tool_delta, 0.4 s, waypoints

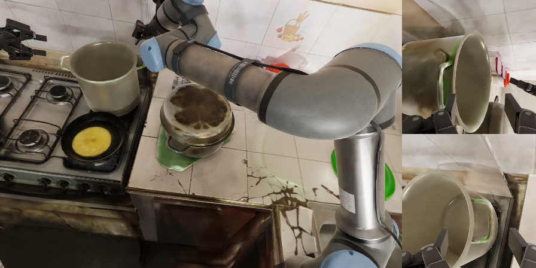R -124 534 737, -46 82 34, 89 42 17, 70. L -461 550 696, 86 36 36, 36 -93 7, 56. Camera 751, 11 81 57, 99 -13 0

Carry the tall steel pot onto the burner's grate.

R500500499500500499501 L500498500500501500501
